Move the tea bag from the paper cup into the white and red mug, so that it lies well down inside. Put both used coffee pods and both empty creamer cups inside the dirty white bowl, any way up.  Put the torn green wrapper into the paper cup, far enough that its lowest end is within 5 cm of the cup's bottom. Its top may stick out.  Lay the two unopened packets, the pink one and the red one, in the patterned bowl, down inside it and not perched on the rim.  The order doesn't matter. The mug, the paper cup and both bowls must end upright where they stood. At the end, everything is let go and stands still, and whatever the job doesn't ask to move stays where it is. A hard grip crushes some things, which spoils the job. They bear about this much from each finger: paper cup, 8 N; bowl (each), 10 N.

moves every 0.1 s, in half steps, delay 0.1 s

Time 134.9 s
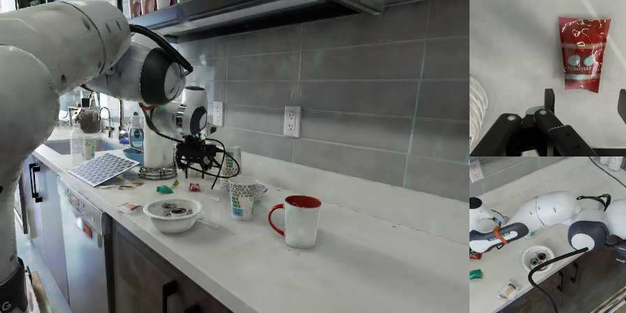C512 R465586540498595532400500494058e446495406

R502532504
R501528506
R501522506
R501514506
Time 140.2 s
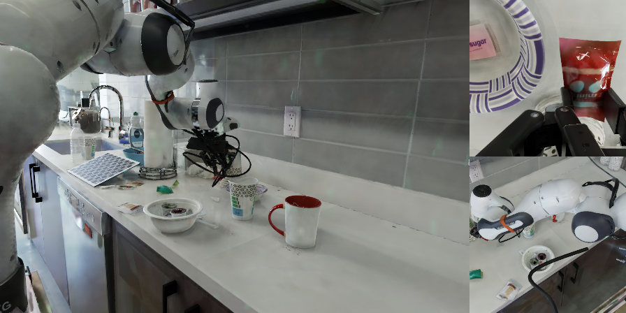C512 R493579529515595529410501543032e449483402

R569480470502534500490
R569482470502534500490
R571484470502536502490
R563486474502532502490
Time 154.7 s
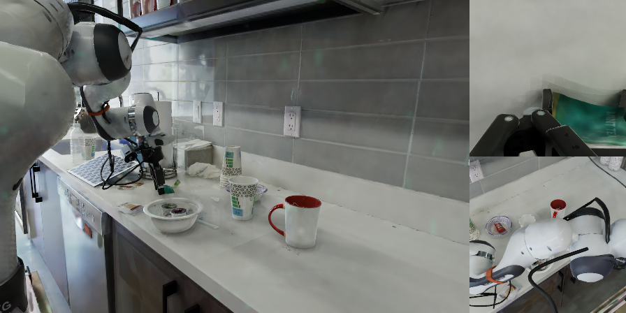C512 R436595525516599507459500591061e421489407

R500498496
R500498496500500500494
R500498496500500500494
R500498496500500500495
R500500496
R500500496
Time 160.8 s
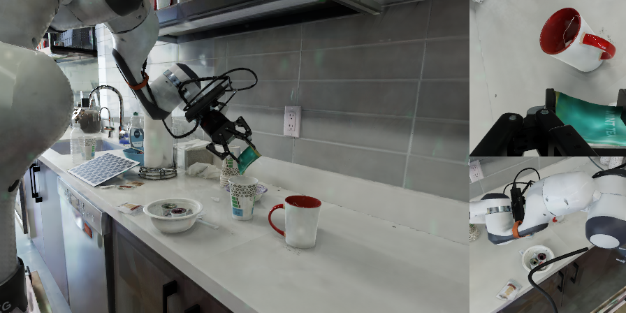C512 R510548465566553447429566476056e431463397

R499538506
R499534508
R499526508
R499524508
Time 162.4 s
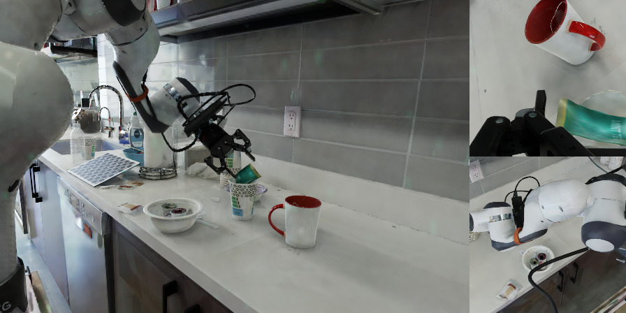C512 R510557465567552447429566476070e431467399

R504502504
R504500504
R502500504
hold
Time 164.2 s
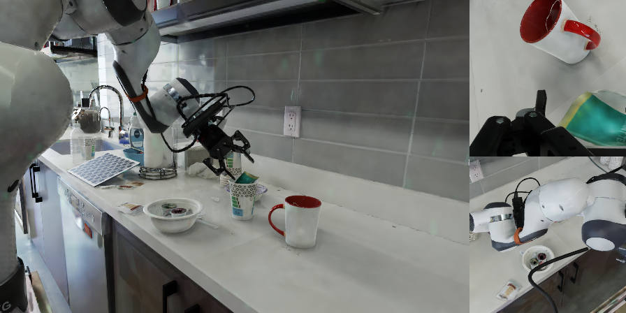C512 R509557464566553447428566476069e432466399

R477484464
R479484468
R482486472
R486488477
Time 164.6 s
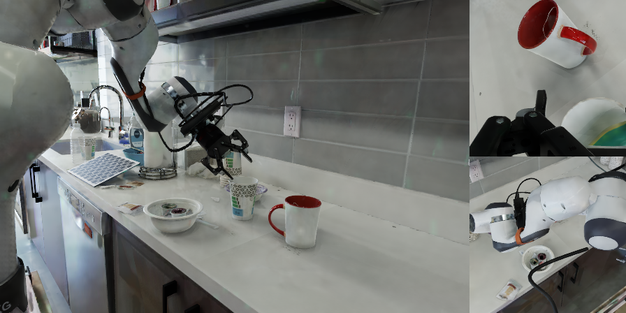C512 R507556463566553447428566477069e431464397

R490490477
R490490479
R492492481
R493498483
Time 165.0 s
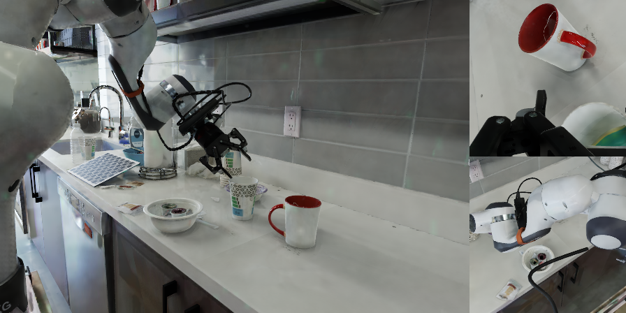C512 R506555461566553447429566477069e430462396

R497502490
R501506494
R504504498
R504504502
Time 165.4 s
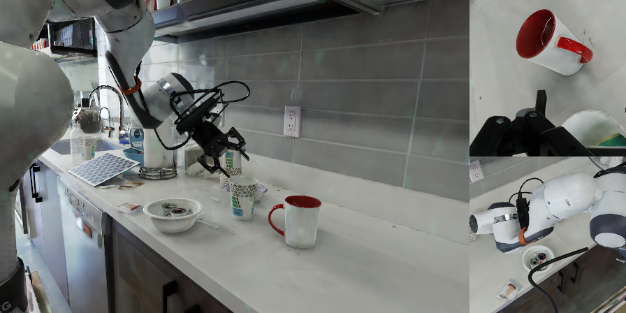C512 R505555459566553447429566476069e430460395

R504500504
R504500504
R504500504
R504500504
R502500504
R502500504
R502500504
R502500504
R502500504
R500500504
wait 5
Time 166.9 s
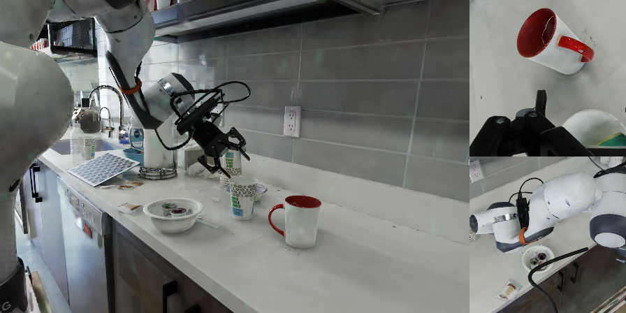C512 R506555460567553448429566477069e430460395

hold
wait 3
R491478487
R482456476
R461436448
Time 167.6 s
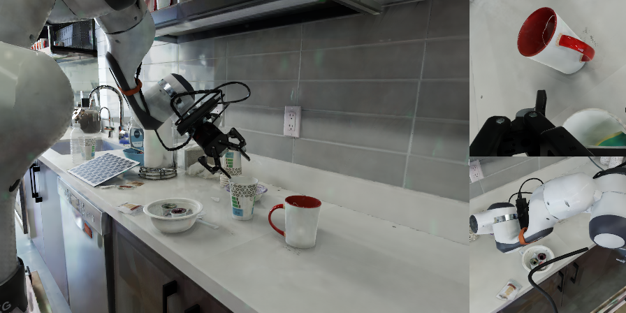C512 R506554460567553448429567477069e429459394

R441420422
R432424405
R435436402
R442452408
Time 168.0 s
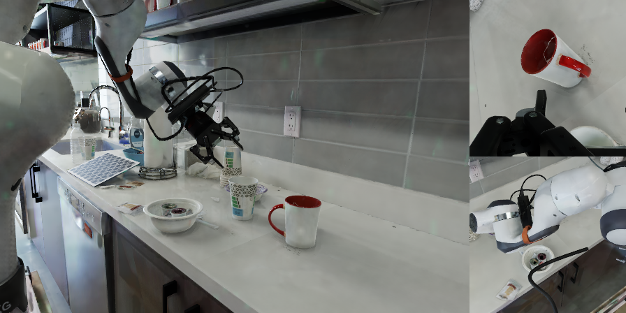C512 R500546455567552447429566476069e427453390

R461470426
R468478435
R471482441
R473484447
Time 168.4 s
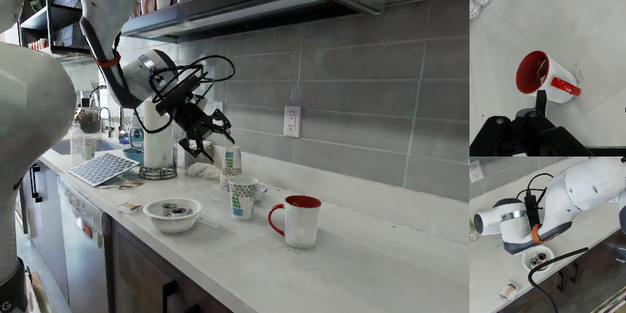C512 R494541447566553447428566476069e426445382

R472482451
R474482457
R476482460
R478484460
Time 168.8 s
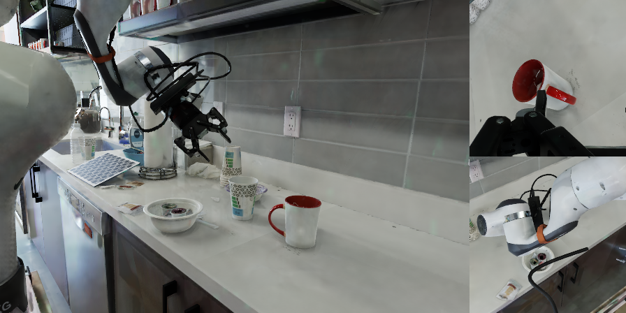C512 R491540443566553447428565476069e425443379

R479484462
R479484462
R483486466
R485488470
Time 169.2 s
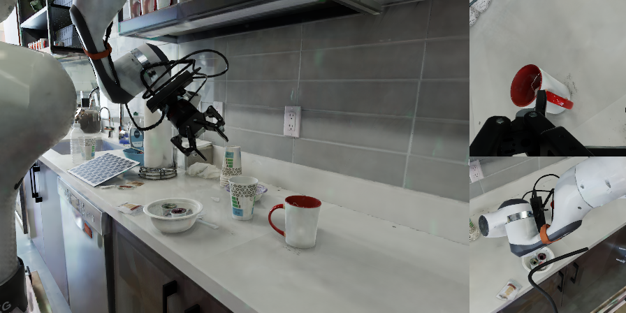C512 R490539441566553447428565476069e425441377

R488490475
R490490477
R492492479
R495494486
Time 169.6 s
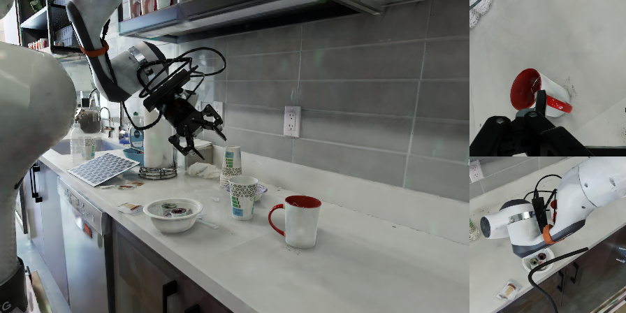C512 R489538439567553447429566476069e425440375

R499498492
hold
R504502500
R504504502
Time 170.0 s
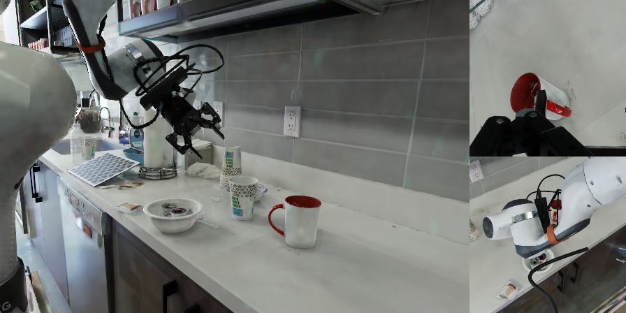C512 R488537438567553447429566476069e425438373

R504504504
R502504504
R501504506
R501502506
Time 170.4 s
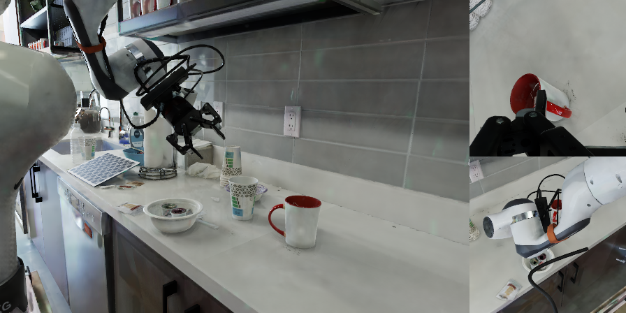C512 R488537438567553447429566476069e425438373

R501502506
R501502506
R501502506
R501502506
R501502506
R501502506
R501502506
R502502504
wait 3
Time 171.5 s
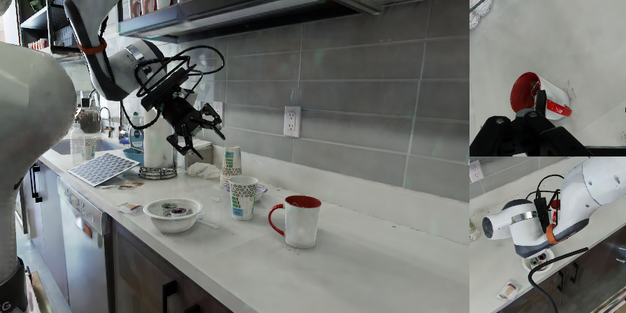C512 R489537438567553447429566476069e425439374

hold
hold
hold
hold
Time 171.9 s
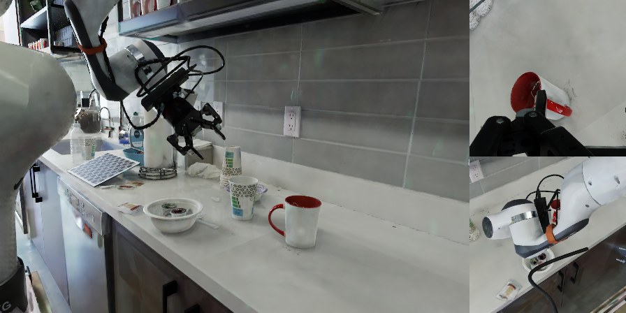C512 R489537438567553447429566477069e425439374

hold
hold
hold
hold
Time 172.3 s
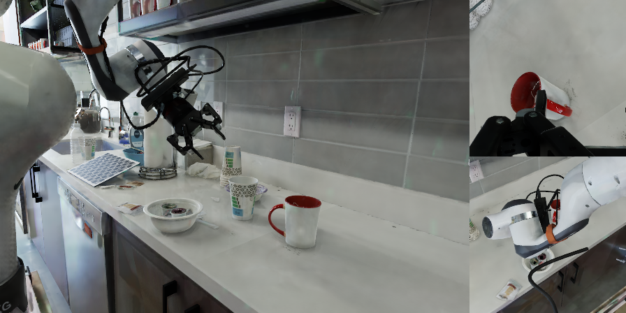C512 R489537438567553447429566477069e425439374

hold
hold
hold
hold
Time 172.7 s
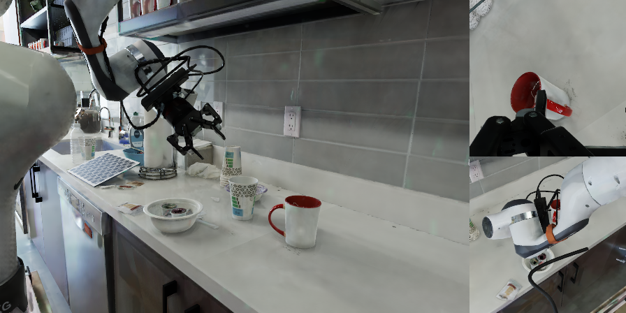C512 R489537438567553447429566477069e425439374

done
